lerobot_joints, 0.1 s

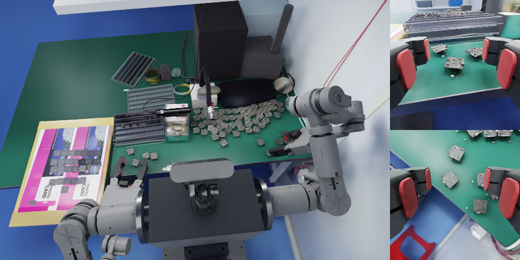R joints 30 96 22 108 -96 -83 45, 368 -462 110, 33 27 -90, 63 -78 -1, 106. L joints 138 96 -79 -103 12 -19 4, 388 343 52, 95 -18 -25, -20 -98 -6, 106. Camera -160 24 1284, 50 -3 -87, -10 -99 -2
{"right_j1.pos": 30.2, "right_j2.pos": 96.5, "right_j3.pos": 22.4, "right_j4.pos": 108.4, "right_j5.pos": -96.0, "right_j6.pos": -82.6, "right_j7.pos": 44.8, "right_grip.pos": 100, "left_j1.pos": 138.3, "left_j2.pos": 96.4, "left_j3.pos": -79.0, "left_j4.pos": -103.1, "left_j5.pos": 11.8, "left_j6.pos": -19.3, "left_j7.pos": 3.6, "left_grip.pos": 100}

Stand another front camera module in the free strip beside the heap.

{"right_j1.pos": 30.2, "right_j2.pos": 96.5, "right_j3.pos": 22.4, "right_j4.pos": 108.4, "right_j5.pos": -96.0, "right_j6.pos": -82.6, "right_j7.pos": 44.8, "right_grip.pos": 100, "left_j1.pos": 137.8, "left_j2.pos": 96.8, "left_j3.pos": -79.1, "left_j4.pos": -102.3, "left_j5.pos": 11.7, "left_j6.pos": -19.4, "left_j7.pos": 3.7, "left_grip.pos": 100}
